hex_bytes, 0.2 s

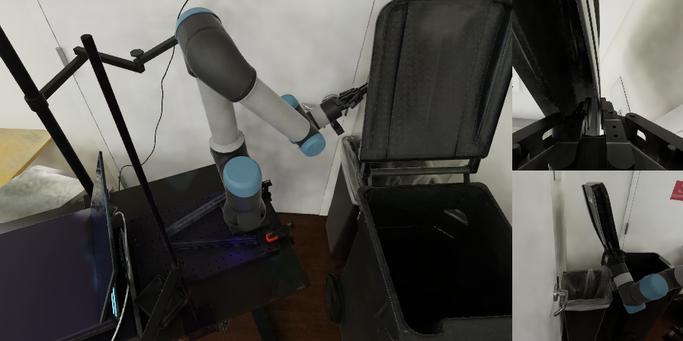R 365 650 931, 83 -50 24, -3 39 92, 12. Camera 1014, 0 75 66, 100 0 0

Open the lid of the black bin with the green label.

80C8887F47C880079EDBE
